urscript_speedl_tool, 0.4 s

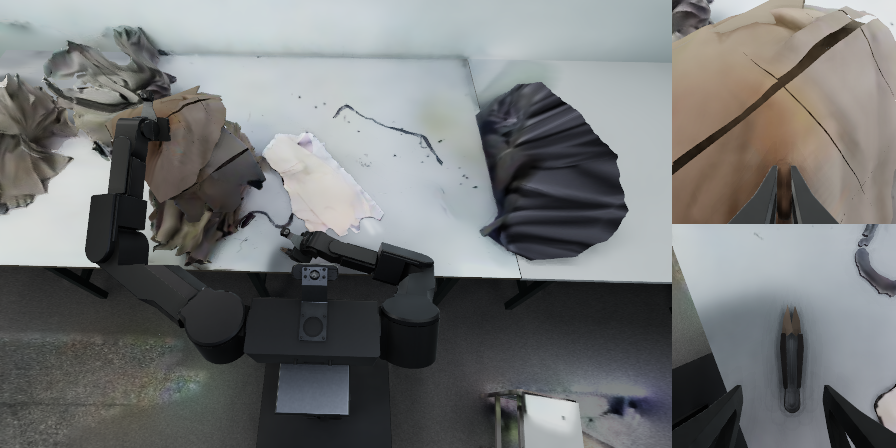R -135 1132 532, -48 84 23, 42 -1 91, 54. L -526 811 802, 4 71 71, 100 -1 -6, 9. Camera 1194, 0 87 50, 100 0 0

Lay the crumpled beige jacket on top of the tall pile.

speedl(in_tool([-0.001, 0.000, 0.001, 0.00, 0.00, 0.00]), a=5) # right
rq_move(118) # right
speedl(in_tool([-0.003, 0.001, 0.001, 0.03, 0.00, 0.00]), a=5) # left
rq_move(255) # left
